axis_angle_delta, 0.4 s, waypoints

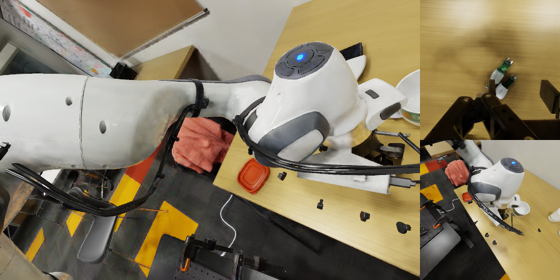R 459 -390 84, -3 1 -100, 17 99 0, 56. Camera 239 -514 631, 37 72 -59, 26 -69 -67

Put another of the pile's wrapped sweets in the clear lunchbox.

position: -0.3 -1.9 -2.1; rotation: -0.12 -0.61 0.78 2.8; gripper: 5.6
